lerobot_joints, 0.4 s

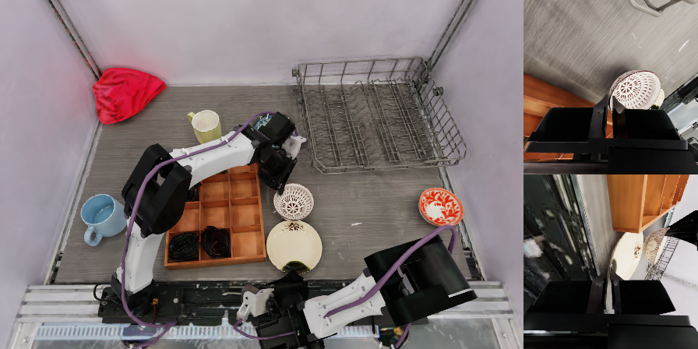R joints 106 99 38 -26 51 13, 61 -71 22, 74 25 -63, 66 -8 75, 4. L joints -45 123 94 -40 15 -6, 293 -51 58, 6 -42 -90, -66 -70 28, 4. Camera -114 -8 855, 50 1 -87, -1 -100 -2
{"right_j1.pos": 106.0, "right_j2.pos": 98.8, "right_j3.pos": 37.8, "right_j4.pos": -26.5, "right_j5.pos": 51.1, "right_j6.pos": 13.0, "right_grip.pos": 5, "left_j1.pos": -45.2, "left_j2.pos": 122.8, "left_j3.pos": 93.9, "left_j4.pos": -40.2, "left_j5.pos": 15.4, "left_j6.pos": -6.3, "left_grip.pos": 5}

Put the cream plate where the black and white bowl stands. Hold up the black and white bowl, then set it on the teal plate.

{"right_j1.pos": 106.0, "right_j2.pos": 96.9, "right_j3.pos": 39.0, "right_j4.pos": -29.4, "right_j5.pos": 51.2, "right_j6.pos": 12.9, "right_grip.pos": 0, "left_j1.pos": -43.1, "left_j2.pos": 115.7, "left_j3.pos": 96.0, "left_j4.pos": -49.3, "left_j5.pos": 16.6, "left_j6.pos": -3.8, "left_grip.pos": 0}
